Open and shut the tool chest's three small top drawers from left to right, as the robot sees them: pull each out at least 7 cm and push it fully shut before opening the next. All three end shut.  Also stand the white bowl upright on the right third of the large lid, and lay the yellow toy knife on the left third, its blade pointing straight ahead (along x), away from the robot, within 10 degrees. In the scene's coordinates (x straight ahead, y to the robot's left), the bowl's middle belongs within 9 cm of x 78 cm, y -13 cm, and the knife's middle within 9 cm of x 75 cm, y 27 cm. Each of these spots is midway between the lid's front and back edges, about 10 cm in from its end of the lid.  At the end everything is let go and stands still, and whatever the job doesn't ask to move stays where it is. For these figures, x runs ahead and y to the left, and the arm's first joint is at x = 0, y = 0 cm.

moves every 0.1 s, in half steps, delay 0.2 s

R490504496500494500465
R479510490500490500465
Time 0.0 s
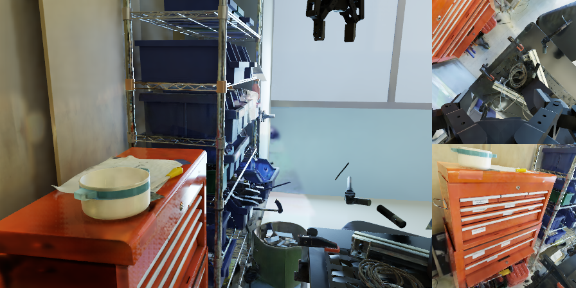C513 R561490439501600500585499553085

R449524474500474500465
R423538461500460500490
R385556439500440500476
R355572426500426500491
R333582411500414500500
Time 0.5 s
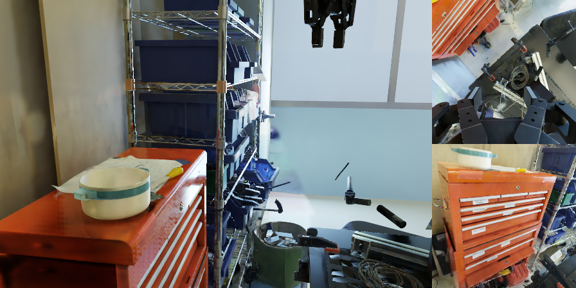C513 R556493436501600500580499560054

R320590404500406500500
R313594400500402500500
R310596397500400500500
R308596397500400500500
R308598397500400500500
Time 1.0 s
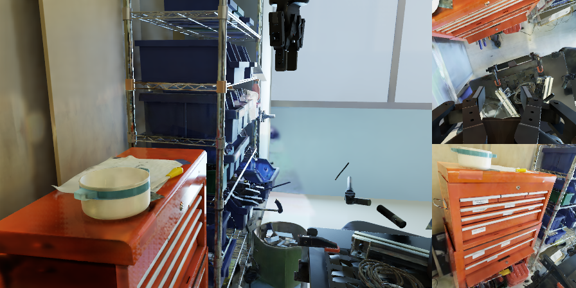C513 R532504424501600500547499589050

R306598395499400499500
R308598397499400499500
R308598397499400499500
R309598396500400500500
R320594401499406501500
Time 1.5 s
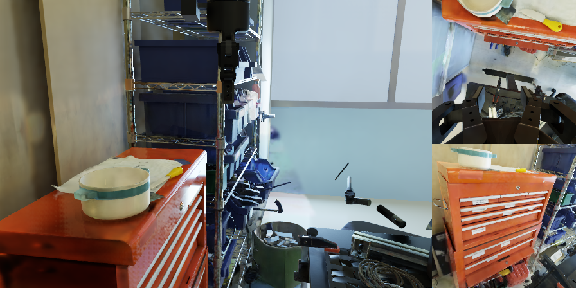C513 R502518409501600500496500600050

R332590407499412501500
R355578420500424500500
R375568432500436500500
R407552448500450500500
R431540461499464499500
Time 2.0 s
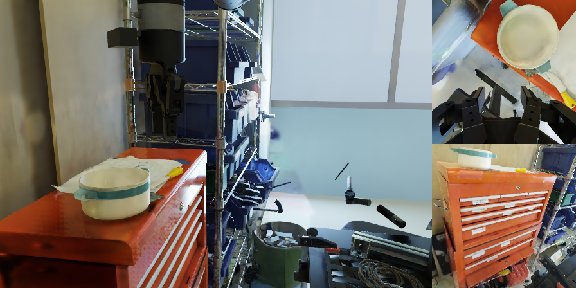C513 R476531395500600500451500587050

R458526474499476499500
R476518484499486499500
R489512491500492497500
R497508494
R500506497
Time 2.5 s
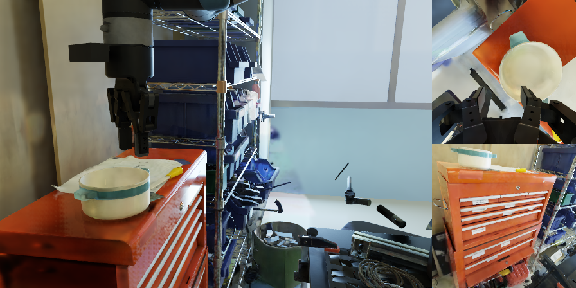C513 R466536390500600500436500576050

R503506497
R501506499
R501504499
hold
hold
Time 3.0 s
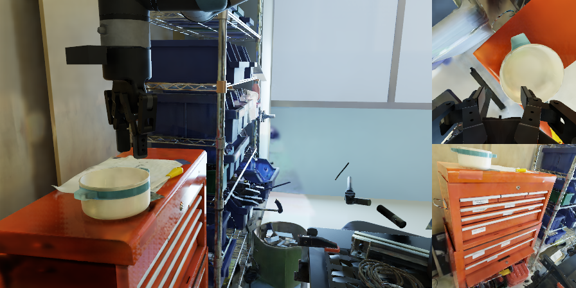C513 R465536389501600500434500576050

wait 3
R499508499
R499516496
R497538491
R496558487
R496570487
R497576489
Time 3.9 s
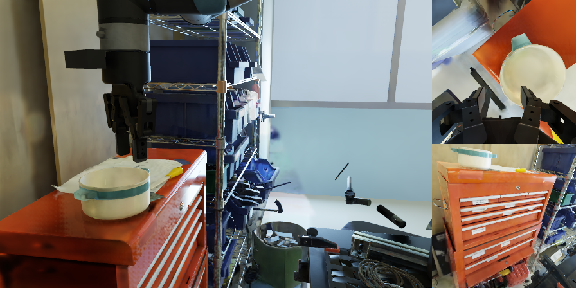C513 R465538389501600500434500576050

R497576491
R500574494
R501562496
R501552499
R503536500500500500460
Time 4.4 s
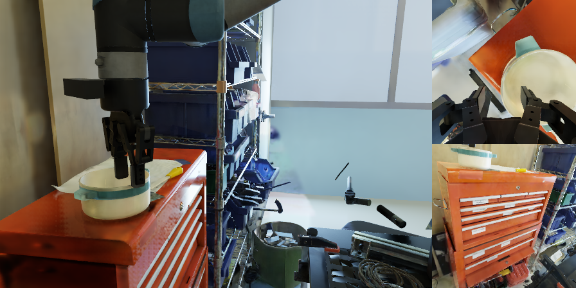C513 R464549387500600500434500576050

R503522500500500500460
R503512500500500500460
R503508500
R503504500500500500461
R503504500500500500476
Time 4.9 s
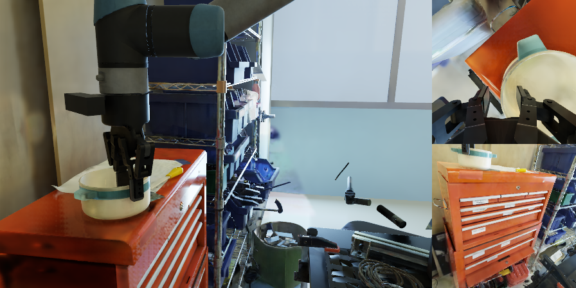C513 R464553387500600500434500576031

R503490500500500500490
R501476499500500500490
R503450509500500500492
R501426516500500500492
R499426540499500501492
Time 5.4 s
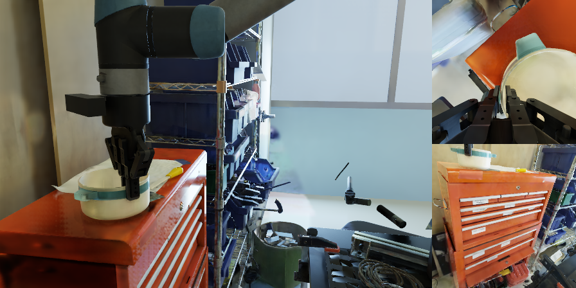C513 R465553387501600500434500576008

R499436559
R498454564
R498468561
R498478544
R500484528
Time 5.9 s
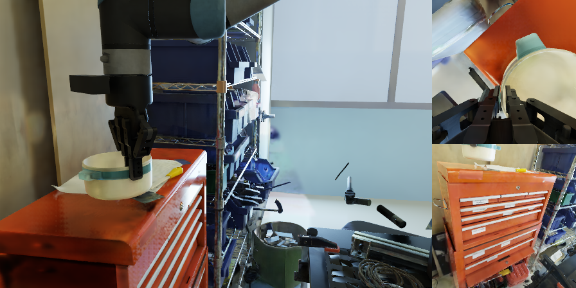C513 R465546393501600500434501575008

R498486516
R500486508
R499486504
R499488504
R500488503
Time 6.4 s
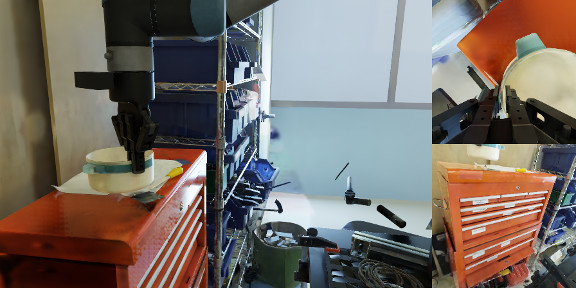C513 R465545397501600500434501575008

R499492501
R499494501
hold
hold
hold
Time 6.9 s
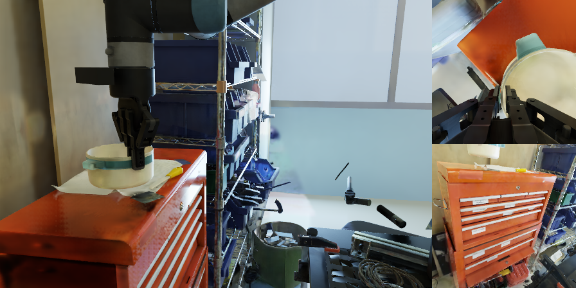C513 R465544397500600499434501576008

hold
R500500511
R500500523500502500492
R501498555501504499492
R502496585501506499492
R502496629501508499492
R505494663500510500492
R506496692500512500492
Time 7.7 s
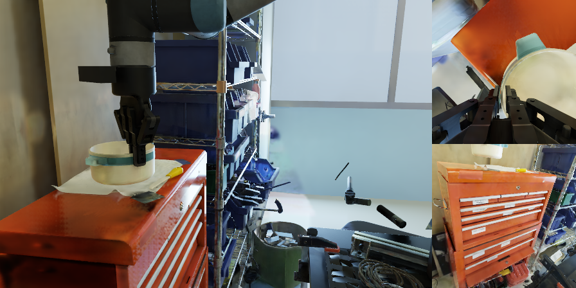C513 R465543403500600500435501576008

R507496708500512500492
R508498718500512500492
R507500722500512500492
R507502725500512500492
R507508725500512500492
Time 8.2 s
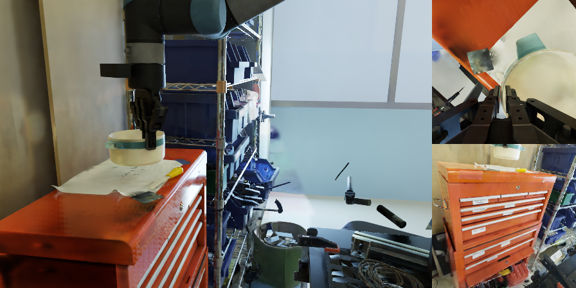C513 R465542431500600500440500580008

R507512719500512500492
R507514711500512500492
R506516690500512497492
R505516668500510497492
R505534629500508497492
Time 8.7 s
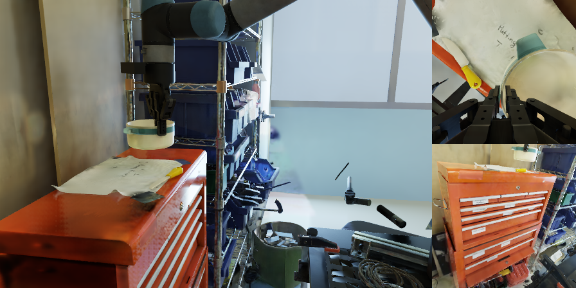C513 R466542461499600500445500583008

R504550596
R503564561
R502572537
R501566518
R501560510
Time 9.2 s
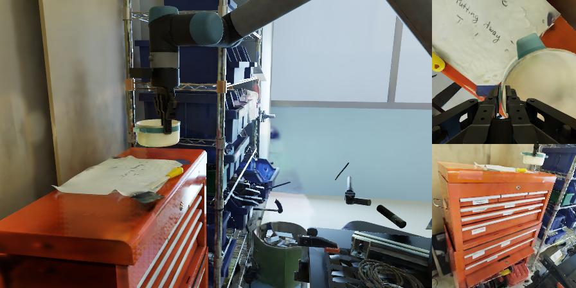C513 R466546483500600500448500586008

R503546503
R503534500
R503524500499500499528
R503518500499500499528
R503516500499500499528
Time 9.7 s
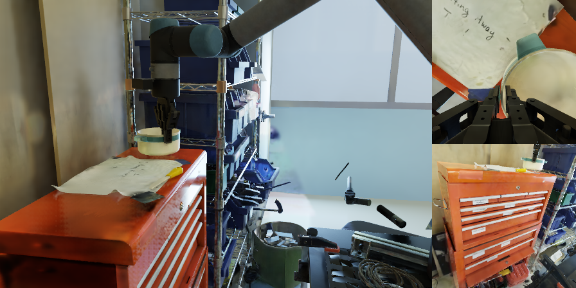C513 R466552484500600500449500586008

R503514500499500499528
R503510500500500500520
R501506499500500500505
hold
hold
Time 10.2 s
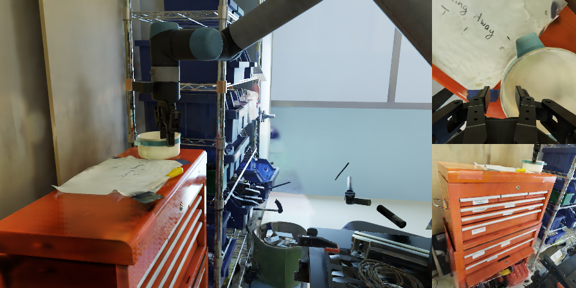C513 R466554484500600500449500586036

hold
hold
hold
R500486500500500500514
R500474500500500500514
R500450494500498500514
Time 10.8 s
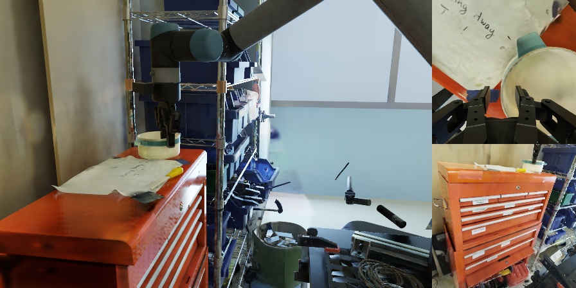C513 R466554484500600500449500586036

R502424490500496500514
R506424463501482501505
R512432438501470501500
R520452394501450501500
R530472359501434501500
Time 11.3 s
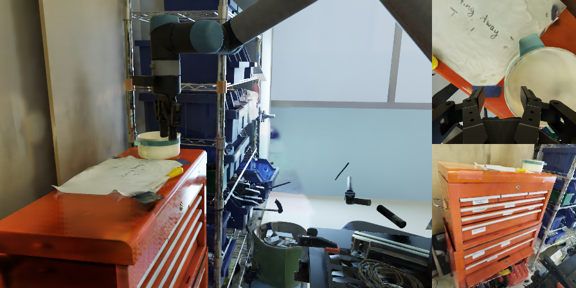C513 R467549483501600499447501585050

R535484341501426501500
R538492335501422501500
R533496351501428501500
R530496367501436501500
R524496399500452500500
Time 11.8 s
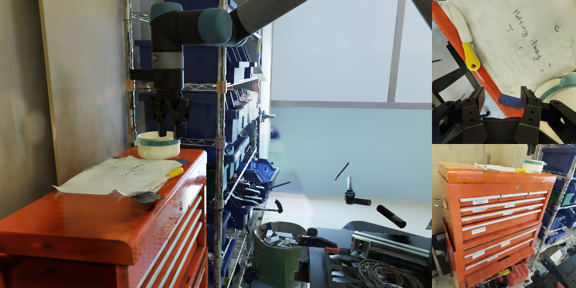C513 R471545463501600500423501563050

R518494424500464500500
R511494451500478500500
R506492472501486501500
R502492484501492501500
R500492492
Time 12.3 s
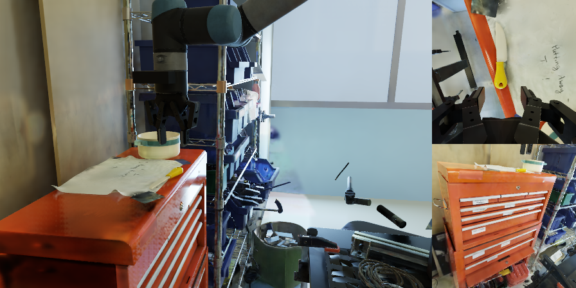C513 R475546449501600500410501544050

R499492496
R499492499
R499492499
R500492500
R500496500
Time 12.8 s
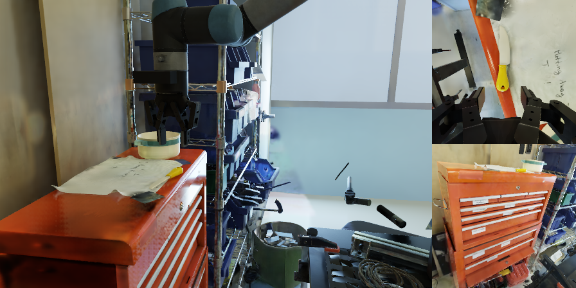C513 R475546447501600500409501541050

hold
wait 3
R500514500
R500528500
R503558500
R503584500500502500500
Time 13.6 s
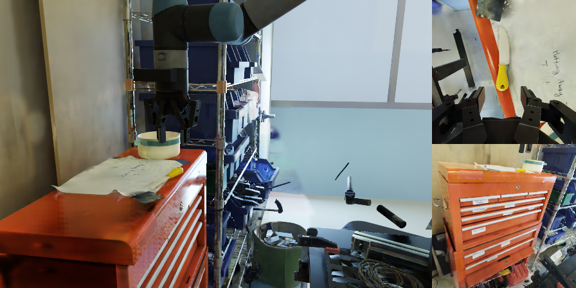C513 R475545447500600500408500540050

R503596500
R503600500
R503586500
R503572500
R503552500
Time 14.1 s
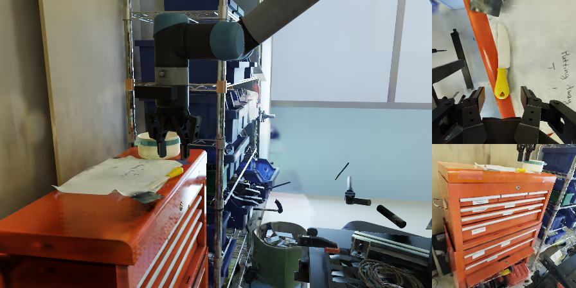C513 R475555447500600501409499541050

R503536500
R503524500499500499460
R503516500499500499460
R503510500499500499460
R503504500
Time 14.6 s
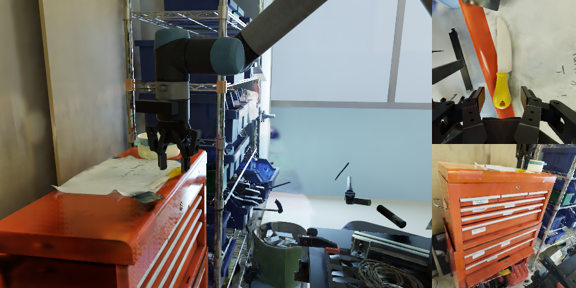C513 R475562447500600501409499541050

R500488500499502499461
R500474500500502500476
R496452493500500500476
R490430484500500500476
R478432466
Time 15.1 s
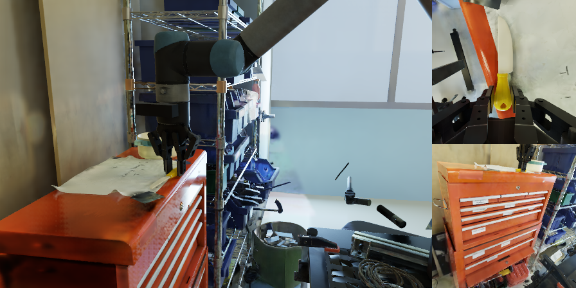C513 R476562447501600500409501541023

R470442449
R468458447
R471470450
R478476463
R485482476
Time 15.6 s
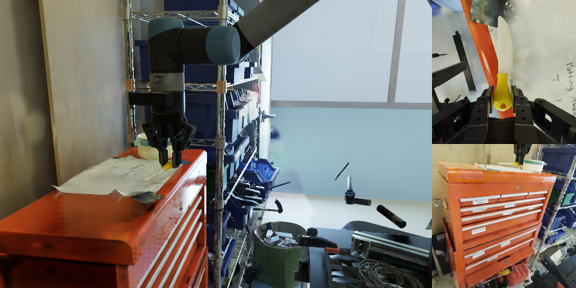C513 R473556442501600500409501541023

R490486487
R493490493
R496490496
R497492497
R499494499
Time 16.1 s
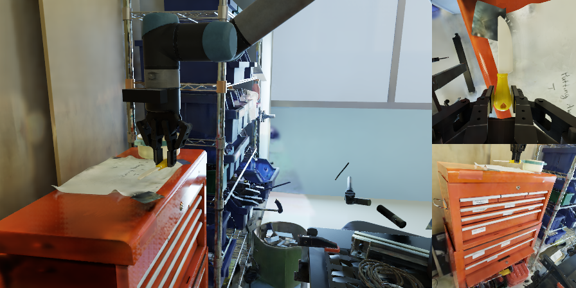C513 R471555438501600500409501541023

R497494500
R499494501
R499496501
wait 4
R496500490500510500490
R490500479500520500490
R475500449500548500490
R462500420500574500490
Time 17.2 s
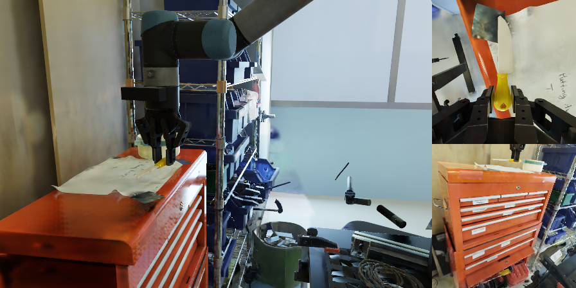C513 R471554438500600500409500542023

R444502387500604500490
R434504363499626499490
R426506346499640499490
R422508336499648499490
R423508341499644499490
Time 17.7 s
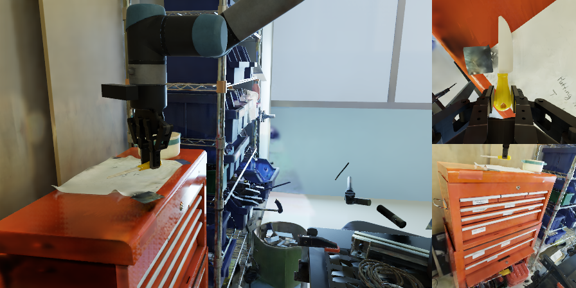C513 R464552425499600500434499575023

R427508345499640499490
R440522369499618499490
R453534395499596499490
R470552429500564497490
R482568456500538497490
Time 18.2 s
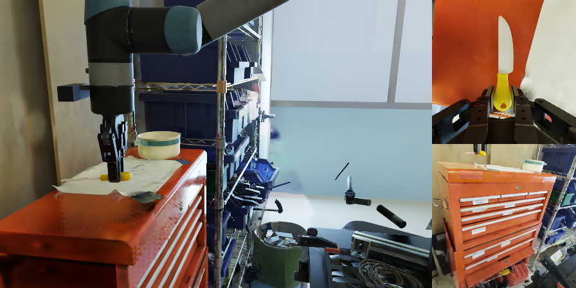C513 R453552403499600500499500600023

R492568474500520497490
R497564489500510497490
R500548494
R503536497
R503526497500500497520
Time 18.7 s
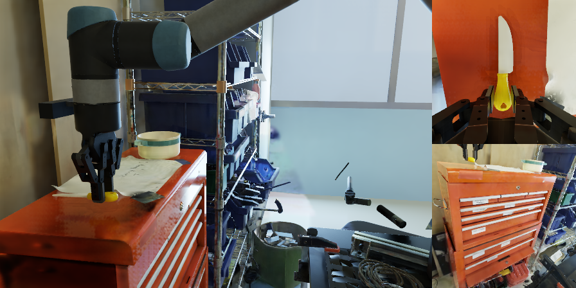C513 R449559396499600500521500598023

R504520499500500497520
R504518499500500497520
R504516499500500497520
R504514499499500499517
R504510499
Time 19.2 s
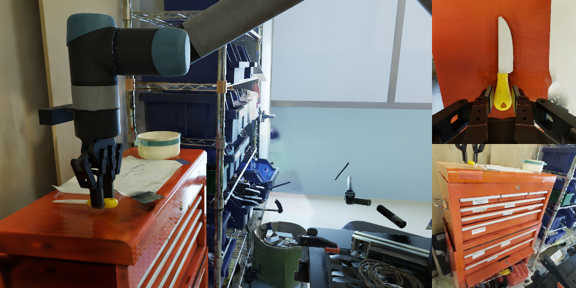C513 R449561396500600500522500598034

R501506499
hold
hold
hold
hold
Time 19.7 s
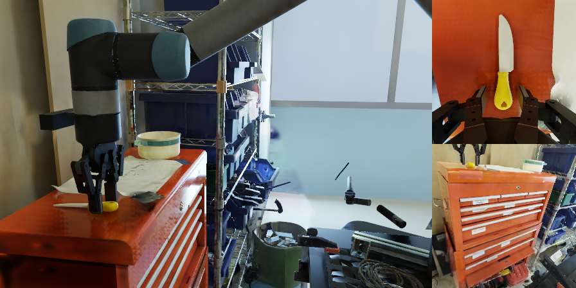C513 R450563396500600500521500598043

hold
R501486501
R501476501
R511456500501500504460
R521434499503500509460
R551438498505498526460
R575446497508496540490
R613464493513494562468
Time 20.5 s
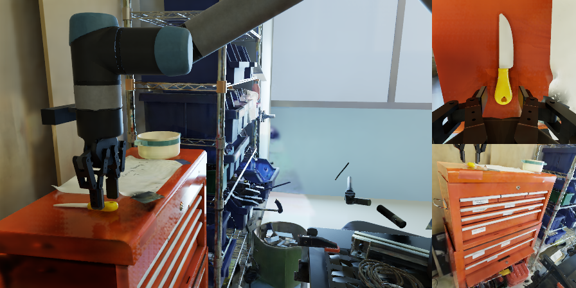C513 R451559396499600500521501598038

R642478491516492579482
R653508491518492594500
R649532492520492598500
R620532495517494581500
R603564497516496582500
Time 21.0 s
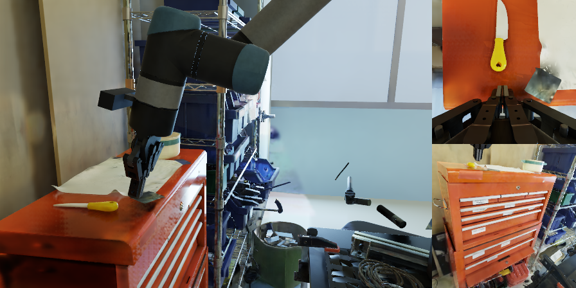C513 R466557395469595505518501598001

R582558498513498568500
R571586501512500572499
R557576501509500558499
R540600503510500560499
R527618505510500562499
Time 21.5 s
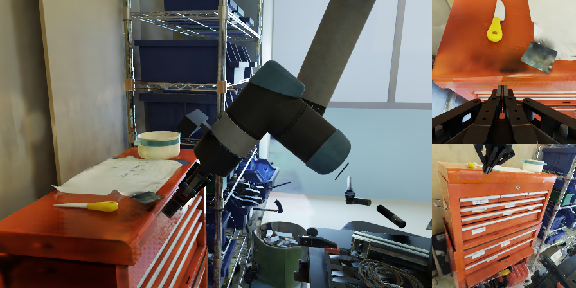C513 R480566395435576510516500599001

R503632506509500558499
R486640508509500555499
R476628507508500545499
R470614507507500535499
R473588507505500526499
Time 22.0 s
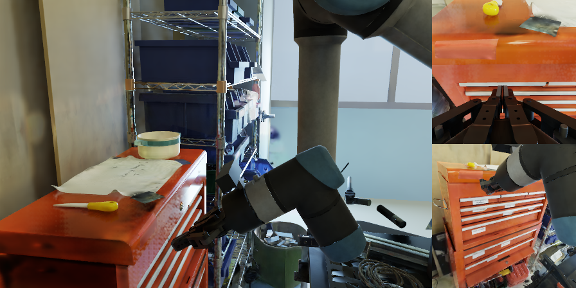C513 R482583396416552513516500599001

R477566505504500518499
R484542504503502511499
R489524503501502507499
R493512501
R496506501
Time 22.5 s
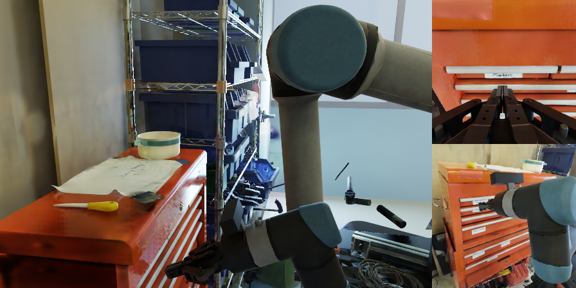C513 R478596396409540514516500599001

hold
hold
hold
hold
R483498500
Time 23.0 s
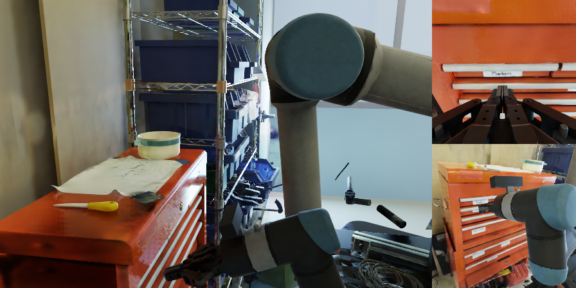C513 R478597397409539515516500599001

R467498504
R457496505
R452492505
R462484507
R472476505
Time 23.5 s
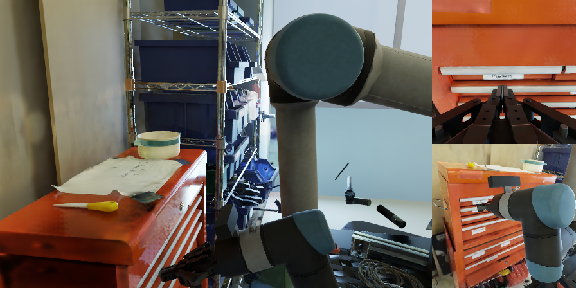C513 R475598397409539515517500599001

R482470504
R490468504
R494474503
R497480503
R497484503
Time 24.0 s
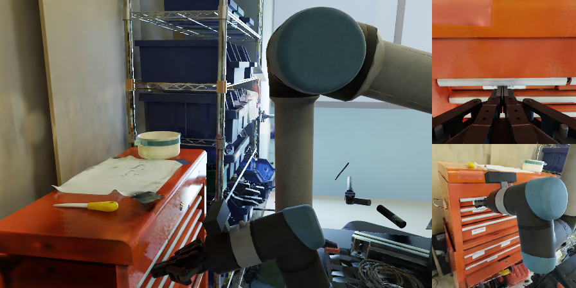C513 R471596397409539515517500599001

R494484503
R494484503
R494484503
R494484503
R494486503
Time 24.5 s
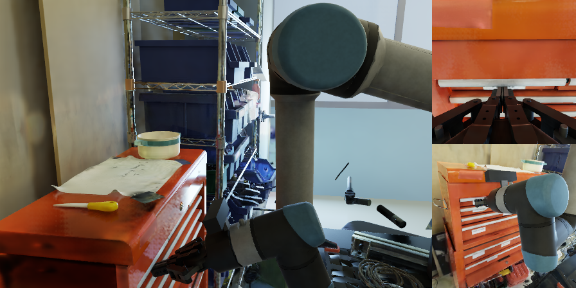C513 R472595397410540515516500599001

R494486503
R494486503
R494484503
R494484503
R501486501
R507488499
R524490496
R541492494
R555492491
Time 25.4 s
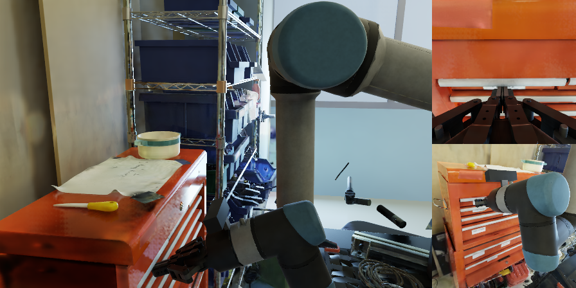C513 R472595397410541515516500599001

R567494488
R572494488
R575494488
R572496488
R571496490
